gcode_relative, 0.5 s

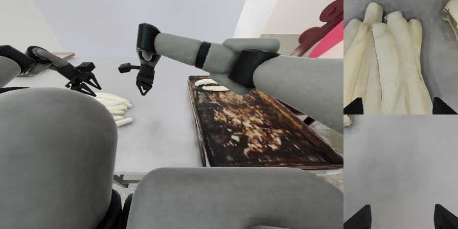R 502 196 142, 3 30 -95, 100 1 3, 44. L 496 430 142, 7 -48 -87, -99 5 -11, 49. Base. Camera 66 61 422, 70 0 -72, 0 -100 0

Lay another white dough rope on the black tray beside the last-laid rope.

T1 G91 G1 X0.0 Y0.0 Z0.0 A0.0 B0.0 C0.0 S45.1
T2 G91 G1 X0.0 Y0.0 Z0.0 A0.0 B0.0 C0.0 S50.3
M100 (base) 0.0 24.4 0.0
